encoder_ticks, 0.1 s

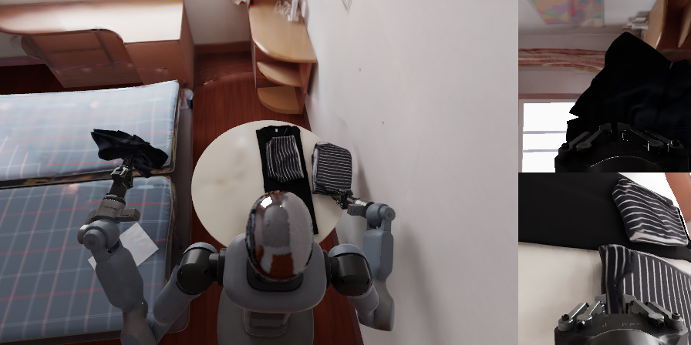R joints -77 63 53 111 -30 17 -65, 427 -310 52, 62 42 -67, 76 -10 64, 21. L joints 96 -56 -104 -125 12 -19 42, 383 510 441, 100 -3 -3, -4 -2 -100, 10. Camera -128 34 1257, 48 1 -88, 2 -100 0
1169,2770,2656,3308,1704,2245,1311,21,3136,1408,868,621,2183,1827,2524,10

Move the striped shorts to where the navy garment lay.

1189,2767,2643,3286,1696,2248,1316,22,3136,1408,868,621,2183,1827,2525,0
